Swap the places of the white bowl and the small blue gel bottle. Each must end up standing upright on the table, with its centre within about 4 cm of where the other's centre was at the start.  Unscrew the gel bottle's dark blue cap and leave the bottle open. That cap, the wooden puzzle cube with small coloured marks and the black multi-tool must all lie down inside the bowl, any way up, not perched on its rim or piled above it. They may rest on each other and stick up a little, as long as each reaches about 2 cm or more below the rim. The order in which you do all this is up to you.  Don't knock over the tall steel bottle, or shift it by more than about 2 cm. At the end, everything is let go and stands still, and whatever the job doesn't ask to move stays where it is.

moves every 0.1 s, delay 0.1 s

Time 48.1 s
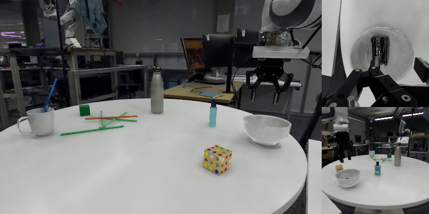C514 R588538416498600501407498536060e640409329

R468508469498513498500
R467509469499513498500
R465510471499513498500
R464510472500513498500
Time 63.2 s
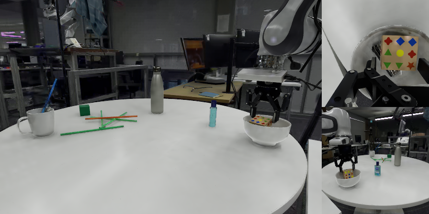C514 R591555418500600500436500577070e627407345

hold
hold
hold
hold
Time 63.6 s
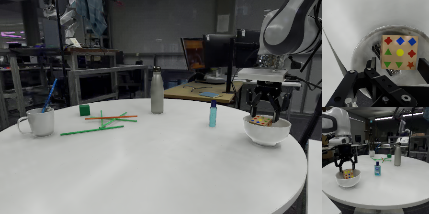C514 R591554418500600500436500577070e627407344

hold
R500483500
R500465500
R494449509499498500500
R487437519500496500500
R480451530500494500500
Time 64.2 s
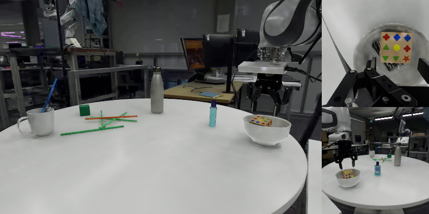C514 R590547419500600500436500577070e630407339

R475470536499493500500
R472489539498492499500
R477501530496493499500
R475508532495492499500
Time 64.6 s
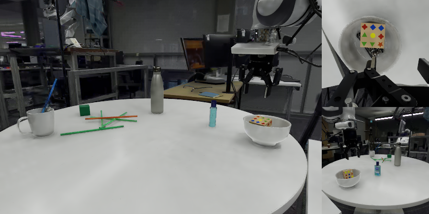C514 R585535428500600504434496575070e631407336

R472511536495491499500
R468511541496491499500
R473511534496492499500
R471512535496492499495
